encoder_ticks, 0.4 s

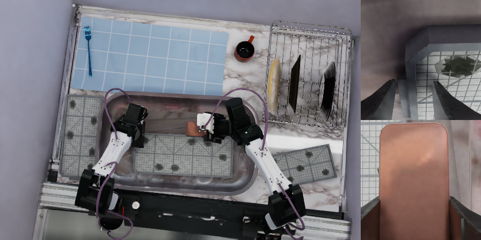R joints 29 103 77 -32 -46 -51, 315 -6 127, -4 81 -58, 100 6 1, 51. L joints -12 94 54 -47 1 -15, 239 248 27, 6 -1 -100, 7 -100 2, 33. Camera 148 55 1505, 14 2 -99, 13 -99 0
2383,3225,2926,1685,1525,1462,51,1907,3113,2665,1517,2057,1875,33

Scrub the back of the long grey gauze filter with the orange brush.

2438,2993,2655,1740,1537,1526,11,1907,3118,2641,1549,2052,1873,34
